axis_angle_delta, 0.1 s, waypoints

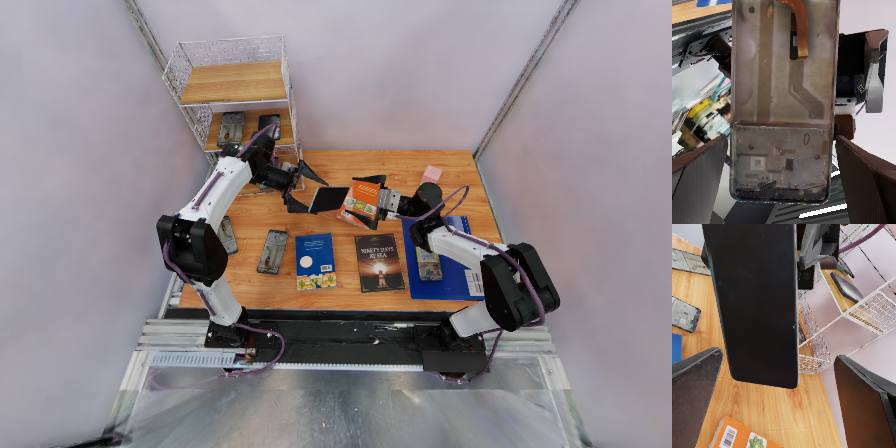R 329 -23 271, 17 98 9, 77 -19 61, 84. L 313 74 285, -6 -89 -46, 59 -40 70, 76. Camera -114 11 864, 51 2 -86, 2 -100 -1

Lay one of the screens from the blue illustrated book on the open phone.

right position: 0.0 0.0 0.0; rotation: 0.65 -0.75 -0.07 0.6; gripper: 8.4
left position: 0.1 -0.2 1.4; rotation: -0.97 0.06 -0.25 5.1; gripper: 6.2
